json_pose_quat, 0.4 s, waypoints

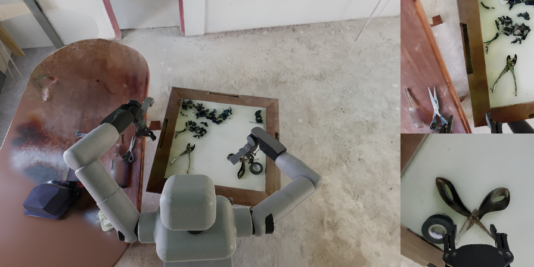R 412 -310 47, 0 1 -100, 85 52 1, 69. L 477 251 228, 0 -1 -100, -29 -96 1, 69. Camera -99 -10 1314, 48 -2 -88, -5 -100 0
{"right": {"position": [0.412, -0.310, 0.047], "rotation": [0.001, -0.488, -0.873, -0.005], "gripper": 0.069}, "left": {"position": [0.477, 0.251, 0.228], "rotation": [0.005, 0.990, -0.144, 0.000], "gripper": 0.069}}

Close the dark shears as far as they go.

{"right": {"position": [0.414, -0.310, 0.046], "rotation": [0.003, -0.474, -0.880, 0.001], "gripper": 0.070}, "left": {"position": [0.477, 0.240, 0.238], "rotation": [-0.003, 0.989, -0.149, 0.000], "gripper": 0.070}}
